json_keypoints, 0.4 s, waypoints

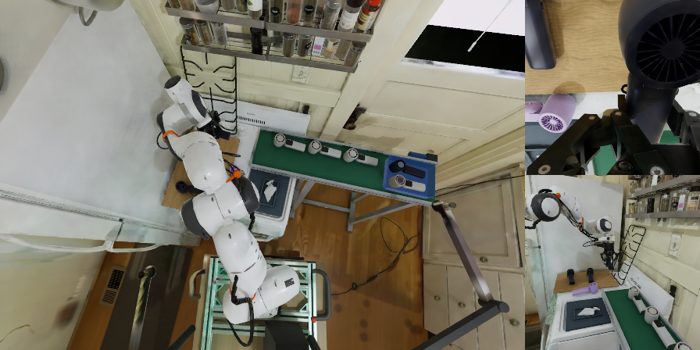R 652 252 165, -6 -29 -96, 98 -22 0, 39. Camera 132 -7 1152, 31 3 -95, 6 -100 -1
{"arm": {"points": [659.6, 286.6, 279.5, 623.5, 258.6, 164.6, 681.5, 245.7, 164.9]}}

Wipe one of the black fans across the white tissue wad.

{"arm": {"points": [600.9, 232.1, 283.8, 581.2, 197.6, 170.0, 600.7, 192.7, 170.0]}}
